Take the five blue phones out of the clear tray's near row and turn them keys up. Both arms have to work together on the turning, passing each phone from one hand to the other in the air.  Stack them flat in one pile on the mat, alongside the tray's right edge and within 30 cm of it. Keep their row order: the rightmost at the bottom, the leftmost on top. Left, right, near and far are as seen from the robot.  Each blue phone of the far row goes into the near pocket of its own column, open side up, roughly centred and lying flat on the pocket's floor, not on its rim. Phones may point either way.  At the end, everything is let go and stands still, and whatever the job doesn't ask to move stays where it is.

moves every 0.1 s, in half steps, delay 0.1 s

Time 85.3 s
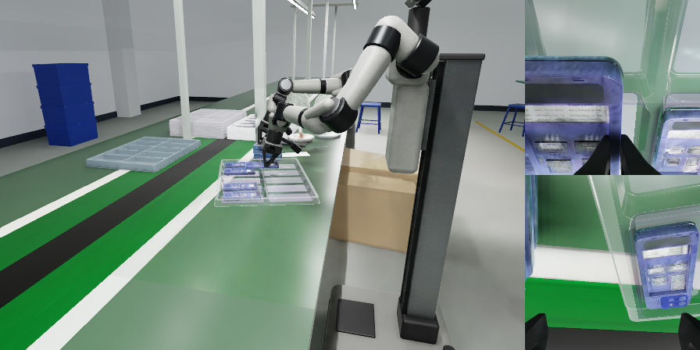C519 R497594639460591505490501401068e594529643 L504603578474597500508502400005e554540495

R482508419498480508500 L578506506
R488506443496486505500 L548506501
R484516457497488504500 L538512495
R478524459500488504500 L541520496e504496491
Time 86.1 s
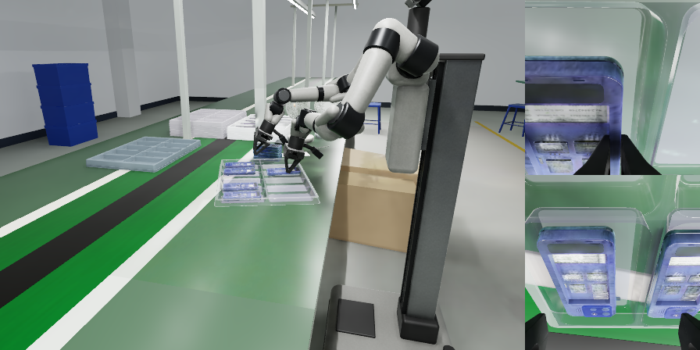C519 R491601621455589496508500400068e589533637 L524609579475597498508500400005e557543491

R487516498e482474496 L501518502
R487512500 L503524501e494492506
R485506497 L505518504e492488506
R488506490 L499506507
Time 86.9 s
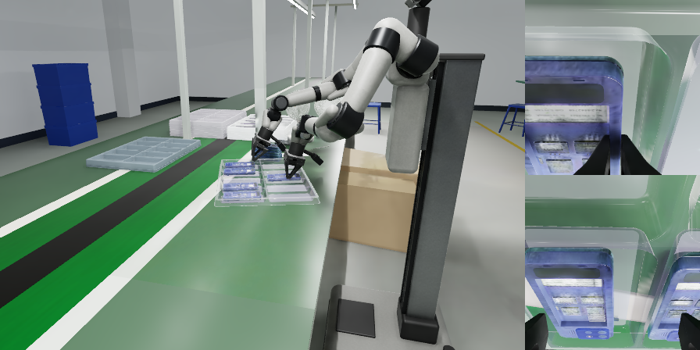C519 R489607622455589496508500400068e585528635 L525616578475597498508500400005e557543492

R491500491 L499502507
R495502496e494492497 L499498507e493492504
R498500496e496490500 L498498505e495490503
R498496496 L500498504
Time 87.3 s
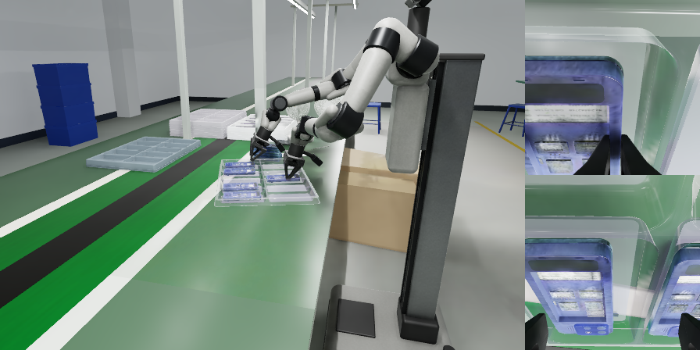C519 R488608621455589496508500400068e583527634 L525616578475597498508500400005e557543493

R496496497 L500498504
R496498497 L500498504
L502498504
hold
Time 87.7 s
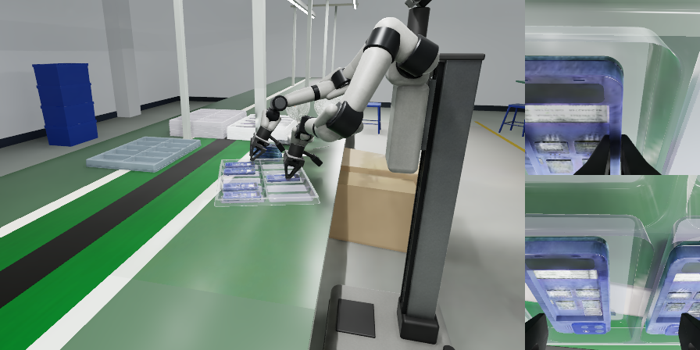C519 R487607621455589496508499400068e583527634 L525616579475597499508501400005e557542493

hold
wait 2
L500498500500500500514
L500500500500500500509
L500500500498500501506
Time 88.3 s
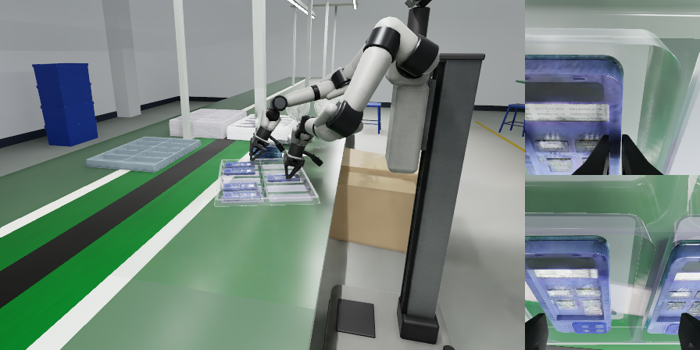C519 R487607621455589496508499400068e583527634 L525616579475597499508501400014e556542493

hold
hold
L498500496
L495470496
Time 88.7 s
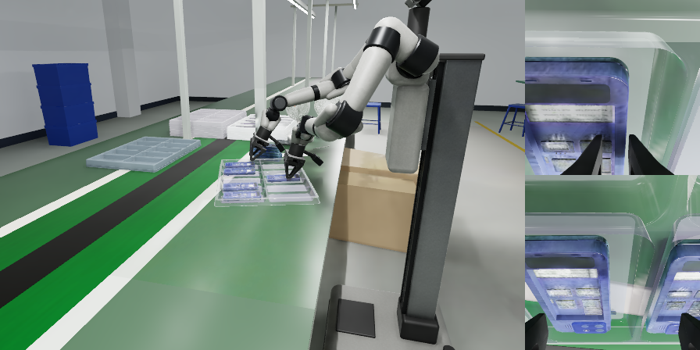C519 R487607621455589496508499400068e583527634 L525616579475597499508501400014e556541493

L495442496
L472440481
L449460459
L436468448
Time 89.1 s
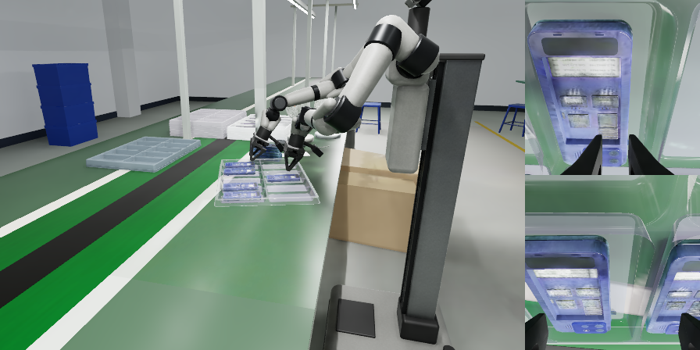C519 R487607621455589496508499400068e583527634 L521606577475597499508501400014e554537490

L462480468
L462482475
L453486466e492468481
L432482455e491464480
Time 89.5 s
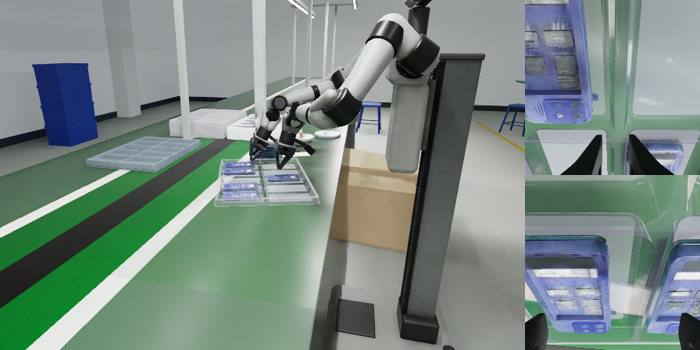C519 R487607621455589496508499400068e583527634 L513603571475597499507500400014e553532487

L449486464
L456490469
L452494465
L433490452
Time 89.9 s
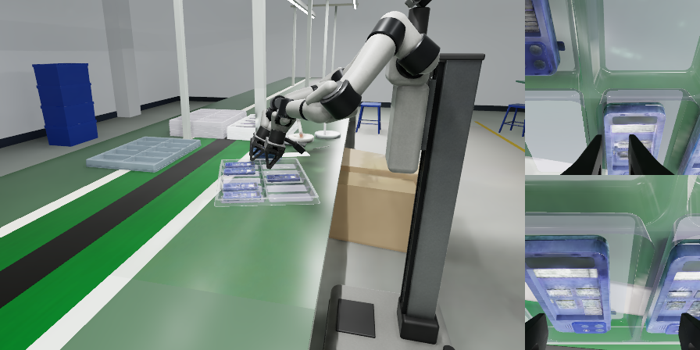C519 R487607621455589496508499400068e583527634 L503601564475597498507500400014e551528485

L452490465
L461506473
L460520476
L454520473
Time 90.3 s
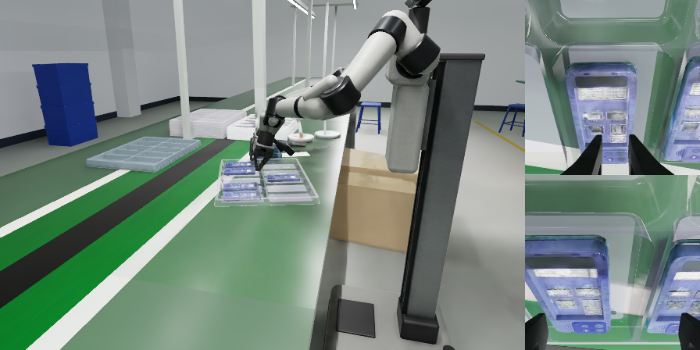C519 R487607621455589496508499400068e583527634 L493602556475597497508499400014e551526484

L466514484
L483506498e502512504
L488512499e503518505
L495522503
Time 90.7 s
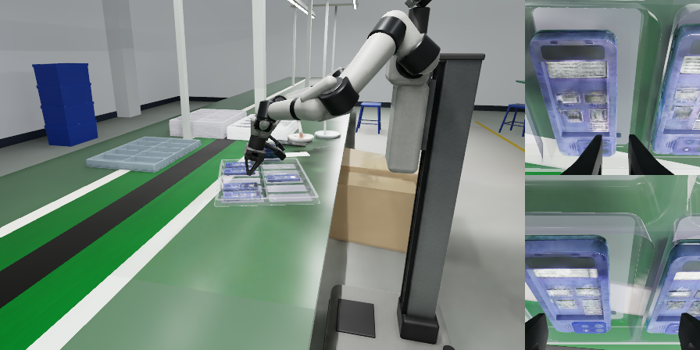C519 R487607621455589496508499400068e583527634 L487603555473596498508500400014e550527486

L502530499
L500522500
L498516501
L496514502
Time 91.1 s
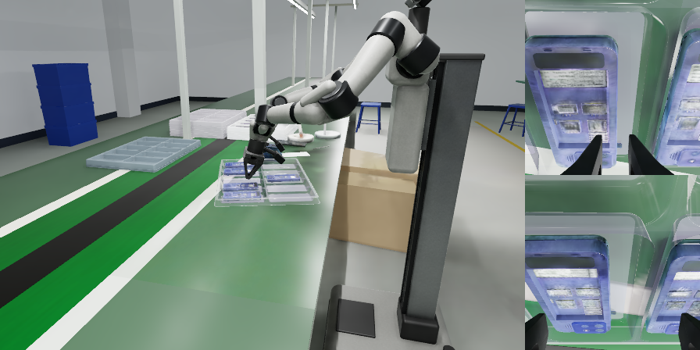C519 R487607621455589496508499400068e583527634 L487607554474597498508500400014e550529488

L498514501
L496514502
L496514502
L498508501
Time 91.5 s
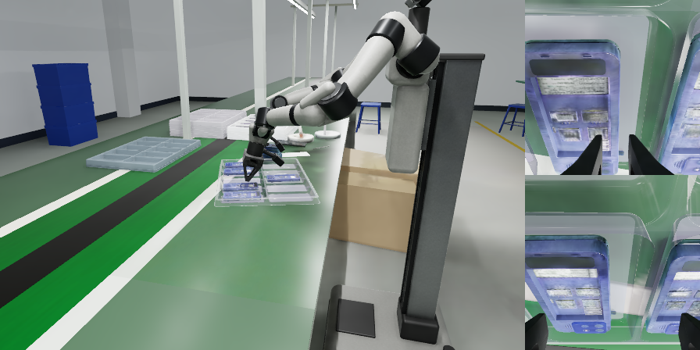C519 R487607621455589496508499400068e583527634 L487609554474597497508500400014e550530489

L500504500
hold
hold
R498510501500500500460 L497508499503502501508
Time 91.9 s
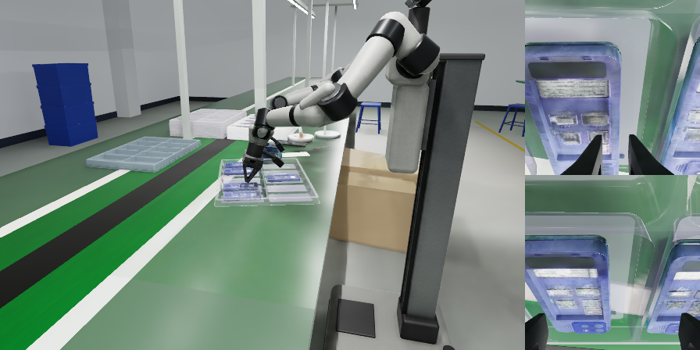C519 R487607621455589496508499400068e583527634 L487610554474597498508500400014e550530489

R496518502500500500460 L496516497503500501507
R496526502502500499467 L497522495
R496526502502500499488e481490481 L496520497
R499518498e483482486 L496510502
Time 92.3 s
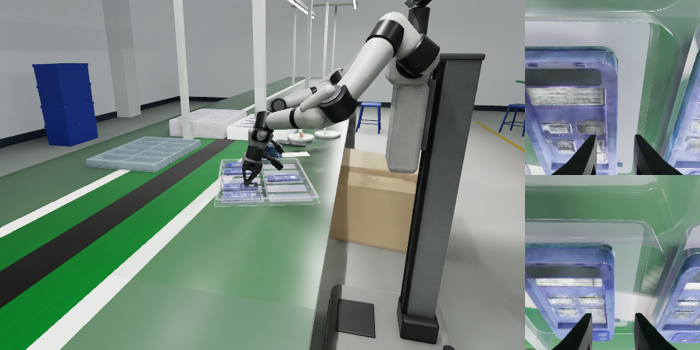C519 R486612622454589496508500400020e581527632 L486613554474597499508501400019e550531490

R496508500 L496508502
R486502499 L496510500
R492510498 L499512498
R497510499e485486485 L500508500
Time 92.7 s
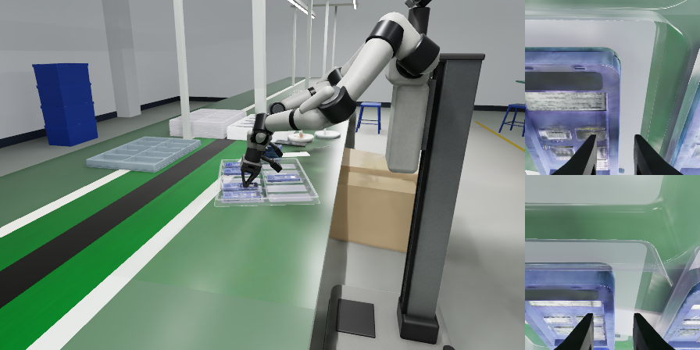C519 R485614621455589496509500400020e578525629 L485615554474597499508501400019e550532491

R496508500e482482483 L498508501
R494506501 L498508501
R492508498 L499510498
R496512497 L500510500
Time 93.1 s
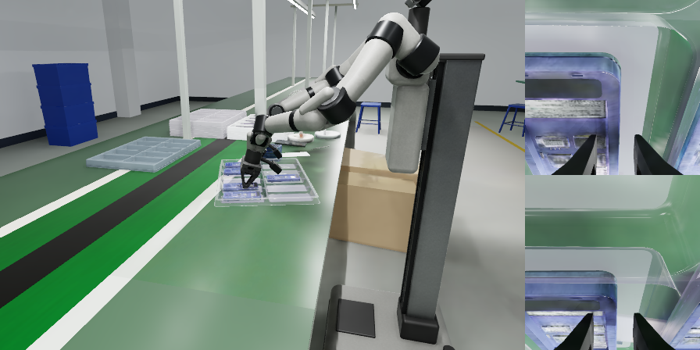C519 R484615622455589496508500400020e575524626 L485616554474597499508501400019e550533492

R497506499e488492486 L500508500
R502506499e493492490
hold
hold
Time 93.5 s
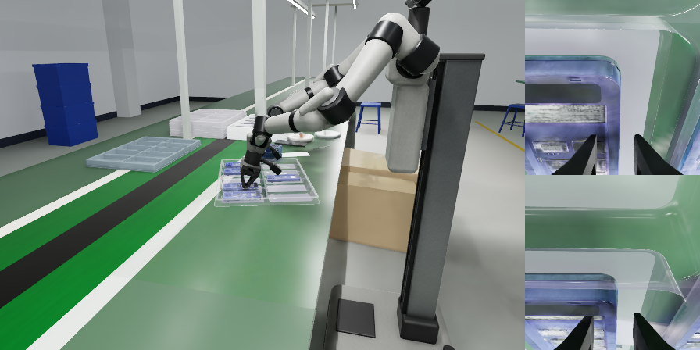C519 R484616622454589496509500400020e574523624 L484616554474596499508501400019e550533492

R504504498
R504504498
R503502501
R503502501500498500480 L502502499499500498480
R502502499500498500480 L502502499499500498480
R502500499500500500493 L502502495497500499494
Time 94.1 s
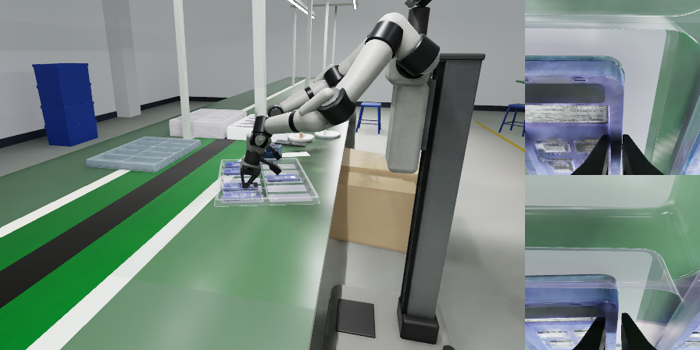C519 R484616621454589496509500400005e574523624 L484616555474597499508501400005e550533492

R501502502500500500495 L502502495
R501502502500500500496 L500502496
R502502499500500500495
R501472497 L501472493
R502442495 L502442490
R522436504 L523438492
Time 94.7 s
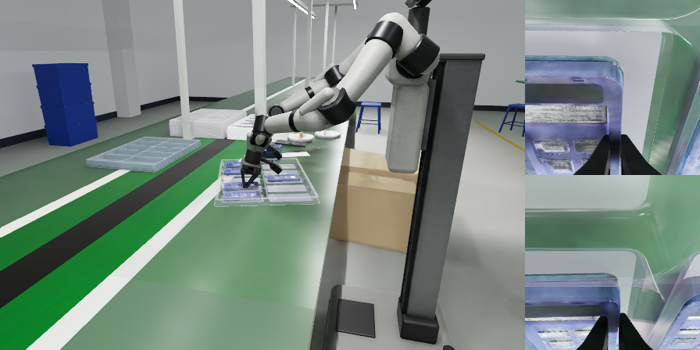C519 R486613618456589494509498400005e577521628 L486613554476597499508501400005e551532490

R543442518 L544446497
R561462529 L560466497
R566480530 L563482496e524504455
R564484522 L566490496e527512461
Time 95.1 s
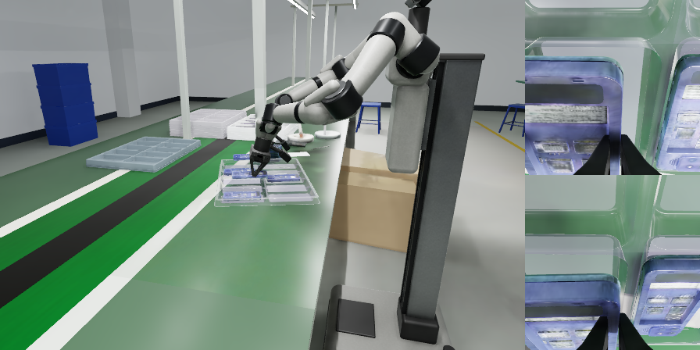C519 R497605620455589495509499400005e586514639 L496604555474596499507501400005e553529482

R566484517 L575498501
R542488518 L545498494
R541492521e540490524 L544500497
R551492514e549490528 L555502498
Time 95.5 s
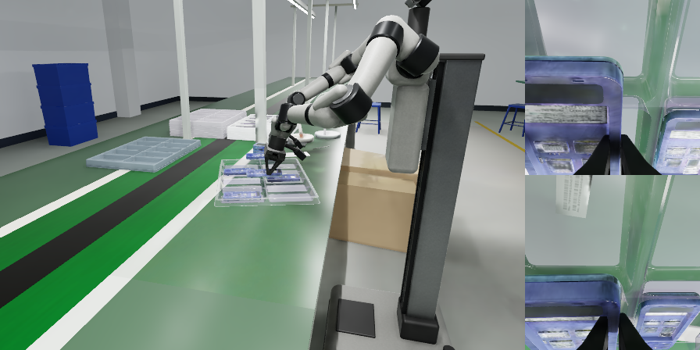C519 R507604621455589495509499400005e596510646 L507603555474597499508501400005e557530476

R571502514 L578504506
R549508519 L547504500
R543514518 L538510498e517516489
R541514510 L540518499
